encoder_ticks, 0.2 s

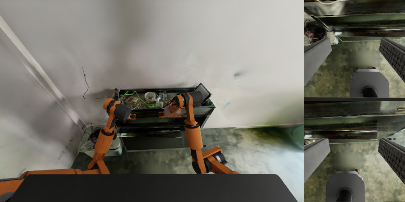R joints 136 -108 -103 -92 -13 115 12, 505 -110 215, 45 0 -90, 0 -100 0, 72. L joints -106 -112 133 -116 28 121 -28, 494 174 208, 44 0 -90, 0 -100 0, 73. Torso joints 120. Base. Camera 56 0 795, 73 0 -69, 0 -100 0
3598,822,882,997,1897,3361,2189,72,837,768,3564,727,2362,3429,1730,73,120,0,0,2048

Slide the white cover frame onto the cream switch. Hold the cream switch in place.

3648,792,851,1029,1908,3410,2237,72,779,762,3596,752,2306,3487,1660,73,120,0,0,2048
